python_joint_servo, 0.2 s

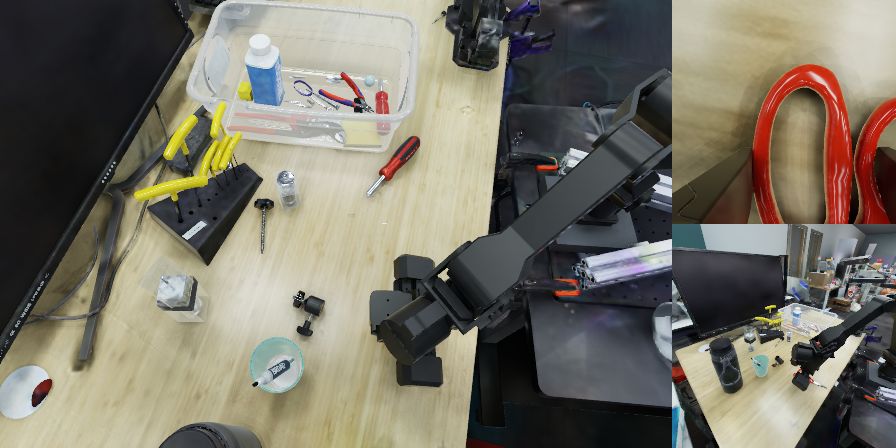R joints 39 118 72 -30 12 35, 342 233 15, 31 -1 -95, 4 -100 2, 39. Camera 429 404 701, 3 -45 -89, -100 -7 0
arm.servo_j([0.681, 2.061, 1.252, -0.524, 0.201, 0.613])
arm.gripper.move(0.039)

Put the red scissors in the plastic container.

arm.gripper.move(0.000)
